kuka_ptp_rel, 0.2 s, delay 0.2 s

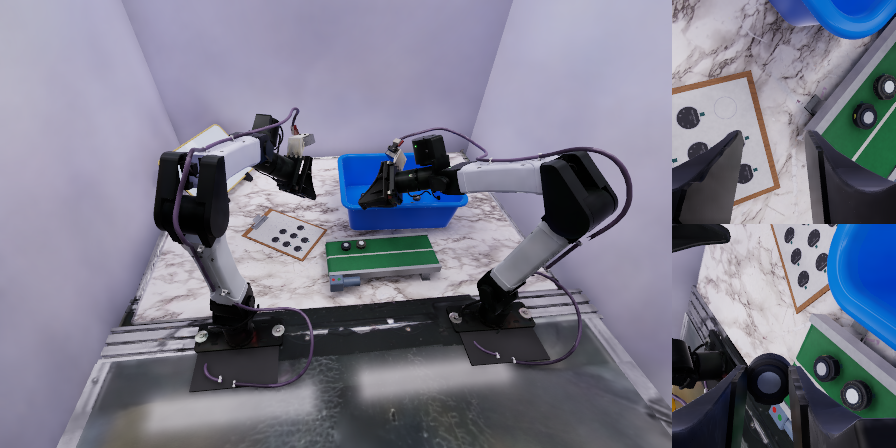R joints 28 78 47 3 -36 40, 269 -25 180, 35 85 -39, 37 -51 -78, 27. L joints -14 86 69 -35 36 11, 326 131 168, 33 -68 -65, -67 -65 35, 40. Camera -386 112 710, 73 -6 -68, -8 -100 0

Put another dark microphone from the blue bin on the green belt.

R: PTP_REL {A1 2.26, A2 0.36, A3 1.91, A4 -5.28, A5 4.23, A6 -6.64}
R: GRIP(15.0)
L: PTP_REL {A1 -0.17, A2 3.52, A3 3.42, A4 -4.15, A5 -5.08, A6 -3.75}
